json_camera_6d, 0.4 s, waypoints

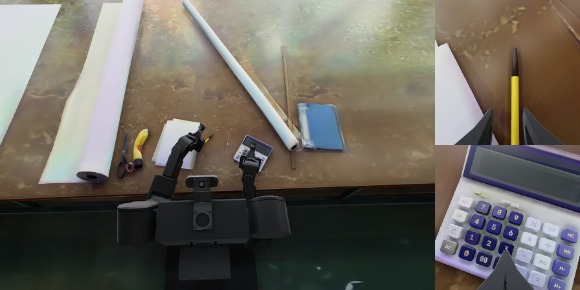R 170 78 1289, 12 -15 98, 98 18 -9, 0. L -87 -21 1351, 39 -9 92, 79 54 -29, 29. Camera 1213, 1 -48 -88
{"right": {"position": [0.170, 0.078, 1.289], "rotation": [0.163, -0.972, -0.170, 0.979, 0.180, -0.091], "gripper": 0.000}, "left": {"position": [-0.087, -0.021, 1.351], "rotation": [0.473, -0.835, -0.281, 0.788, 0.544, -0.288], "gripper": 0.029}}

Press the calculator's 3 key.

{"right": {"position": [0.171, 0.078, 1.298], "rotation": [0.165, -0.972, -0.169, 0.979, 0.181, -0.090], "gripper": 0.000}, "left": {"position": [-0.087, -0.022, 1.351], "rotation": [0.473, -0.835, -0.281, 0.788, 0.544, -0.288], "gripper": 0.030}}
